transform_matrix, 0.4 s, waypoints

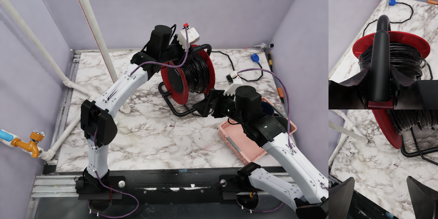R 243 -118 265, 72 56 -41, 31 -79 -52, 86. L 452 -67 314, 52 -80 -30, -85 -49 -18, 27. Camera -156 44 958, 48 -1 -88, -2 -100 1
right matrix: 0.617 0.312 0.722 0.243 -0.250 -0.792 0.556 -0.118 0.746 -0.524 -0.411 0.265; gripper: 0.086
left matrix: 0.006 -0.853 0.523 0.452 -0.353 -0.491 -0.797 -0.067 0.936 -0.180 -0.303 0.314; gripper: 0.027

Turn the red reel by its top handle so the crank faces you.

right matrix: 0.617 0.312 0.722 0.243 -0.250 -0.792 0.556 -0.118 0.746 -0.524 -0.411 0.266
left matrix: 0.190 -0.563 0.804 0.448 -0.310 -0.812 -0.495 -0.067 0.932 -0.155 -0.329 0.314; gripper: 0.000
